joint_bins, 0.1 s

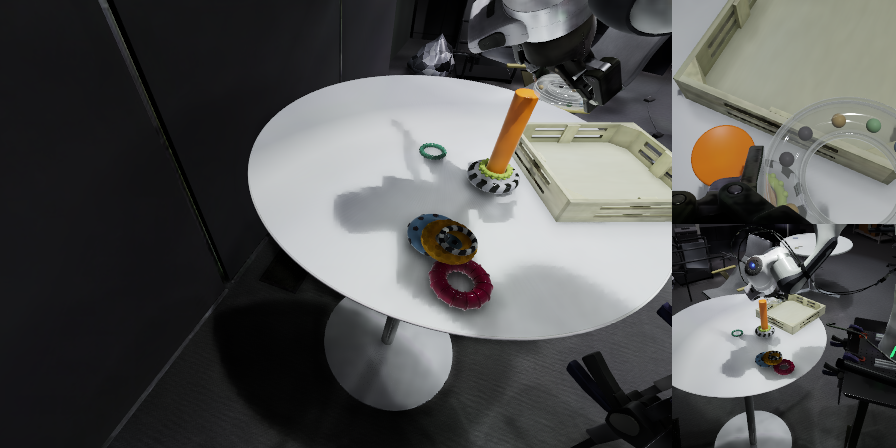R joints 12 19 5 -114 -47 111 -46, 571 3 224, 3 -70 -71, -100 -1 -3, 84. Camera 282 521 439, 62 -30 -72, -42 -91 1

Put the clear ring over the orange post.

127 132 127 133 128 128 126 126
